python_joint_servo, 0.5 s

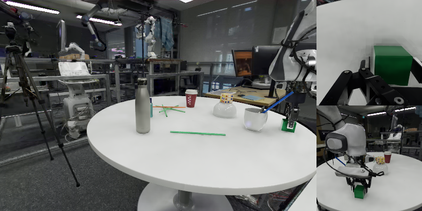R joints -12 19 -26 -145 27 159 -86, 328 -300 29, -1 0 -100, -42 91 1, 66. Camera 85 620 312, 81 -52 -26, -54 -84 1
arm.servo_j([-0.212, 0.336, -0.446, -2.539, 0.463, 2.783, -1.507])
arm.gripper.move(0.066)

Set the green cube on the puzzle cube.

arm.servo_j([-0.212, 0.336, -0.446, -2.539, 0.463, 2.788, -1.509])
arm.gripper.move(0.026)
